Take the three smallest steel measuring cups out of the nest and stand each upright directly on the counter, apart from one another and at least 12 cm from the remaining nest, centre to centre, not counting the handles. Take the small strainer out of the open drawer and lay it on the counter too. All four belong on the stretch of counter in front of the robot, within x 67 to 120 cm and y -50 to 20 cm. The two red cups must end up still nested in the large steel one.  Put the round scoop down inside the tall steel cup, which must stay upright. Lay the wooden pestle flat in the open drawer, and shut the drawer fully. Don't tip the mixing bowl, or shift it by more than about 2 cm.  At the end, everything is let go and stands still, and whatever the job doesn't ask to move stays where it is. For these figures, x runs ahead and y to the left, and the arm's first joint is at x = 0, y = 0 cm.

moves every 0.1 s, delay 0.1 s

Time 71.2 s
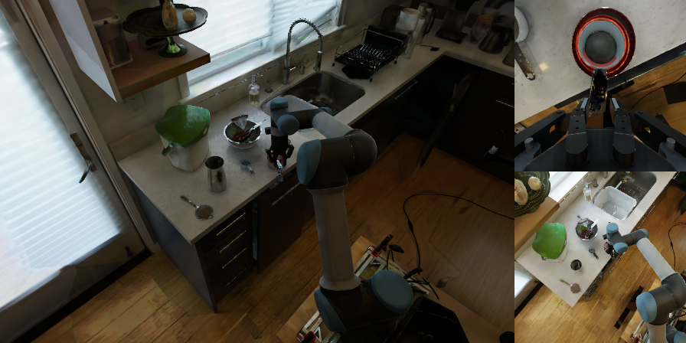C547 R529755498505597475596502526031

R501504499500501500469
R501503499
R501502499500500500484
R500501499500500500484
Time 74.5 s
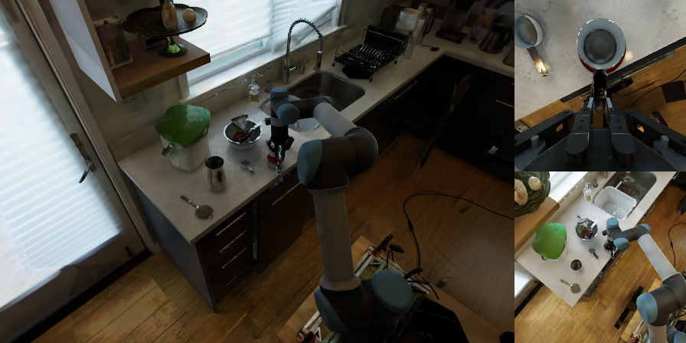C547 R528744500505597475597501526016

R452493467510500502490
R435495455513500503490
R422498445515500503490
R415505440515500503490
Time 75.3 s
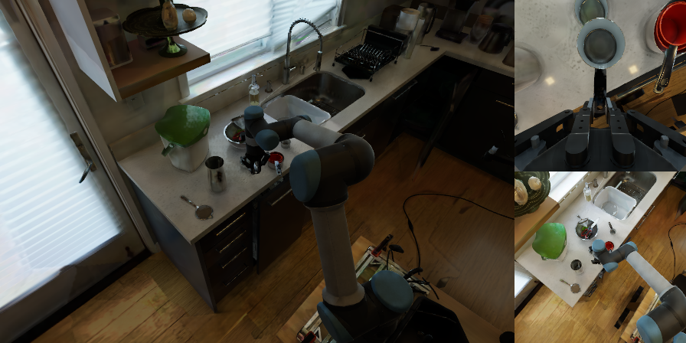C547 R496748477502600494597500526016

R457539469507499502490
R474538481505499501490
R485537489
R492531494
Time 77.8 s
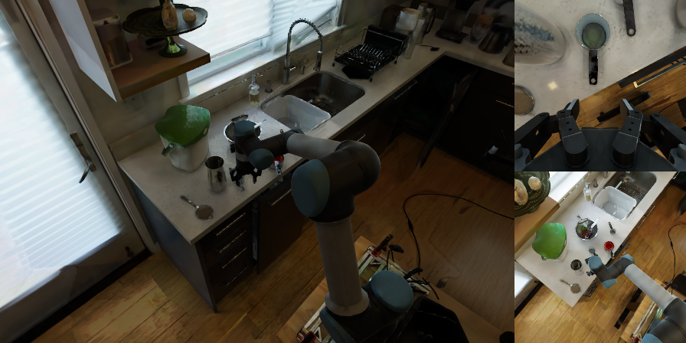C547 R494744460500600500596500527072

R545462454500500500513
R537470463500500500513
R525480476
R516487485
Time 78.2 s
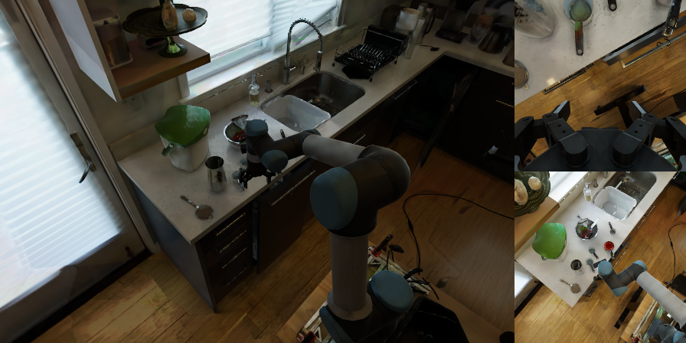C547 R503736450501600499596500527085

R509492492
R505494496
R503496498
R502496499
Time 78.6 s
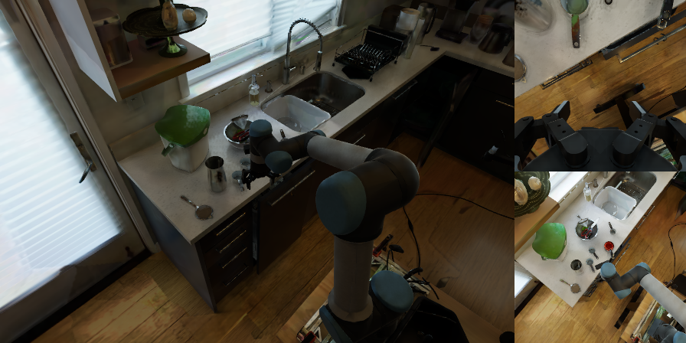C547 R506734448501600499596500527085

R502497500
R502498500
hold
hold
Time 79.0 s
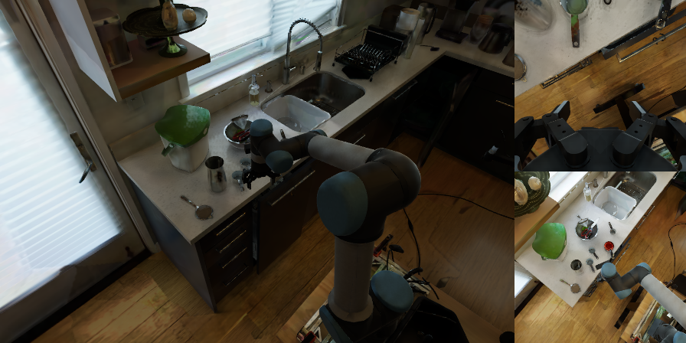C547 R506734448501600500596500527085

hold
hold
hold
hold
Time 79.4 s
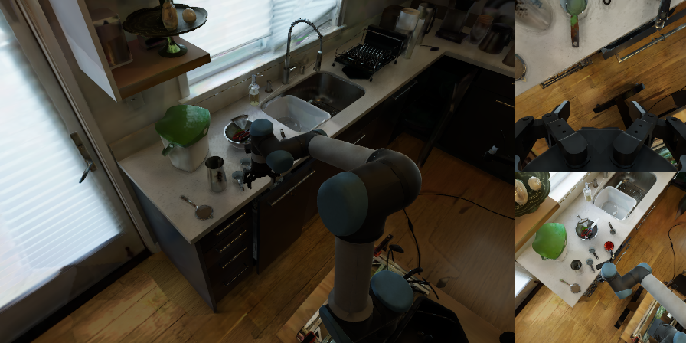C547 R506733448500600500596500527085

hold
hold
hold
hold
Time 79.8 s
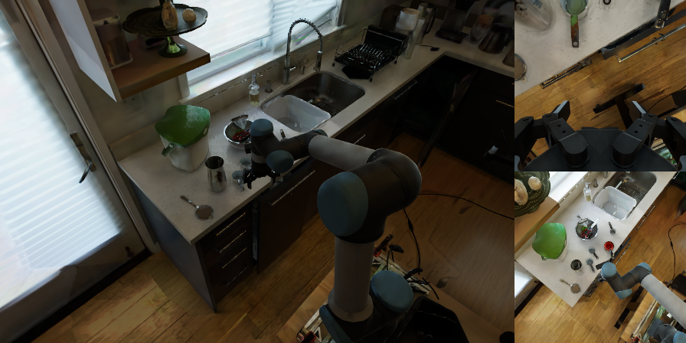C547 R507733448501600500596500527085

hold
hold
hold
hold
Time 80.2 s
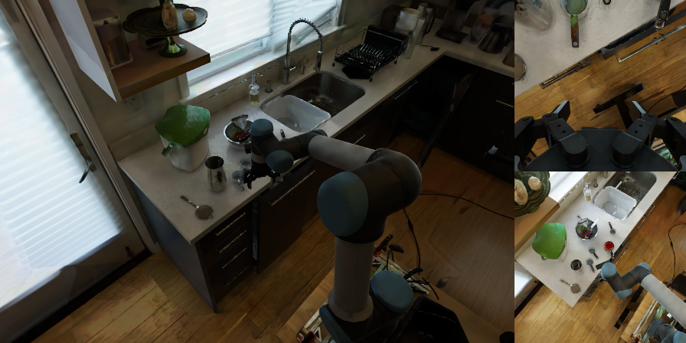C547 R506734448500600500596500527085

done
